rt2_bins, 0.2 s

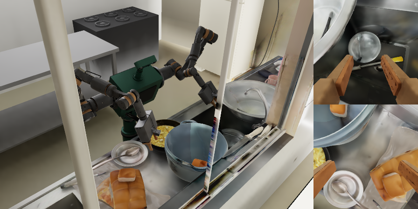R 623 -305 261, 29 16 -94, 51 -86 1, 72. L 539 332 154, 57 29 -77, 30 -95 -13, 32. Base. Head 0 50. Camera 1387 -979 1188, -61 56 -56, 67 74 0

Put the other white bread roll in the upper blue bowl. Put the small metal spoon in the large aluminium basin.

0 114 86 122 120 138 150 0 131 124 85 128 127 128 143 128 128 128 128 128
